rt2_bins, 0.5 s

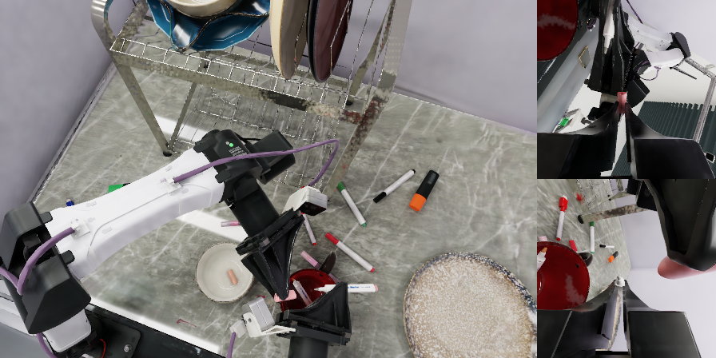R 229 -104 174, 97 16 -17, 21 -22 95, 11. L 197 -23 236, -54 -80 -26, 22 -44 87, 11. Camera 169 -9 760, 32 11 -94, 33 -94 0

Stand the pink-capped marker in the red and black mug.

0 127 132 131 132 132 133 255 128 131 127 132 122 128 255
